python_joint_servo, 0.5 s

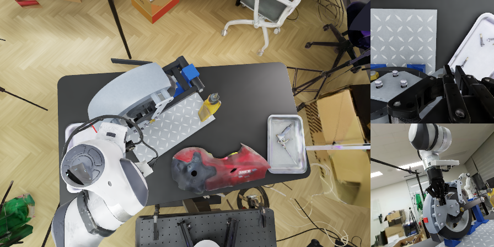R joints 39 7 -9 -128 4 141 1, 483 283 250, 7 4 -100, -44 90 0, 13. Camera 461 135 904, 15 -15 -98, -13 -98 13
arm.servo_j([0.685, 0.130, -0.160, -2.239, 0.069, 2.454, 0.017])
arm.gripper.move(0.013)

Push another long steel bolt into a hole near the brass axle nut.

arm.servo_j([0.684, 0.147, -0.160, -2.207, 0.072, 2.439, 0.015])
arm.gripper.move(0.000)
